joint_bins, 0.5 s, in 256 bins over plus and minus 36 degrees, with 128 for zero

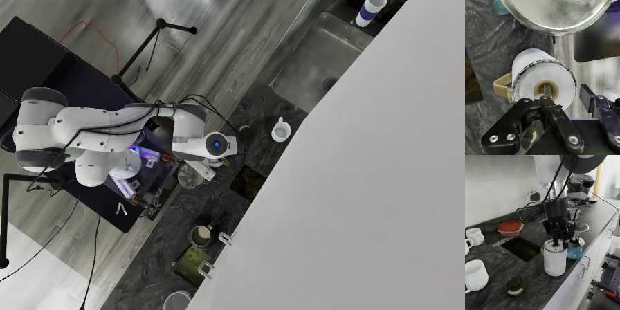R joints 34 -10 0 -141 10 122 -55, 328 258 143, -21 2 -98, -97 13 21, 44. Camera 539 140 1327, -10 13 -99, 83 55 -1

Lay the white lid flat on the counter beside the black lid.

128 128 128 128 128 128 128 128
